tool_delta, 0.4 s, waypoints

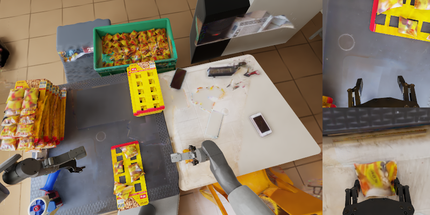R 170 905 3, -7 100 -1, -17 0 99, 68. L -394 764 -19, 23 97 11, 44 0 -90, 72. Camera 907, -1 95 31, 100 1 0

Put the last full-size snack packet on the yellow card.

R503501458500500500495 L500500500500500500501
